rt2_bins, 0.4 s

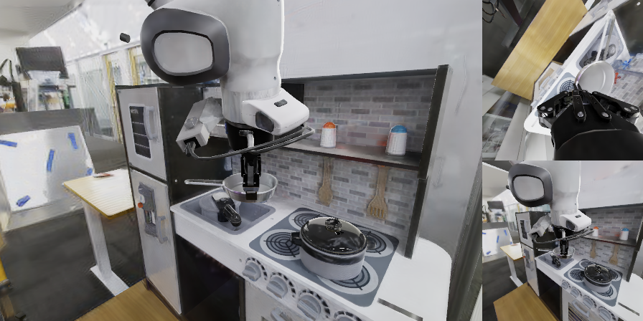R 545 -212 218, 28 19 -94, 76 55 34, 5. Camera 196 -467 405, 75 60 -27, 62 -78 -2

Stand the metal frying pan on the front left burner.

0 148 120 75 128 129 130 255
